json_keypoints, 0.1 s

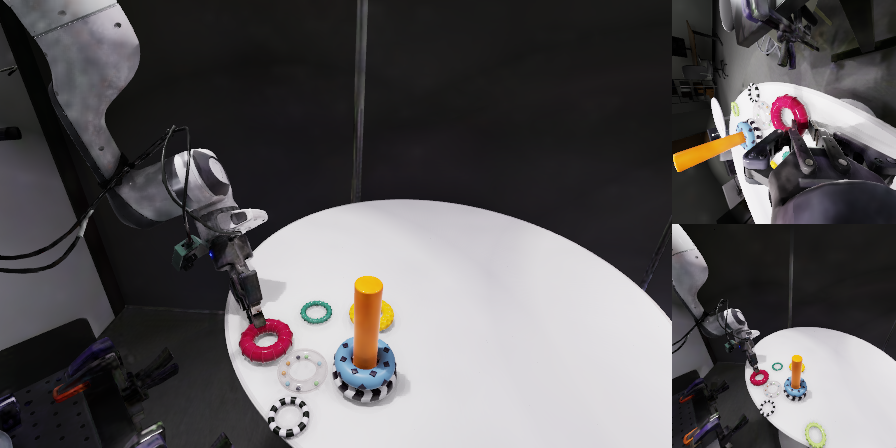R 425 -16 24, -10 -67 -74, 11 73 -67, 27. Camera 193 -486 503, 60 64 -48, 73 -68 0
{"arm": {"points": [437.7, 63.6, 112.1, 422.9, -33.8, 39.6, 428.0, 0.8, 7.6]}}

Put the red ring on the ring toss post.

{"arm": {"points": [437.4, 63.7, 115.2, 423.9, -23.7, 33.5, 426.0, -9.0, 19.8]}}
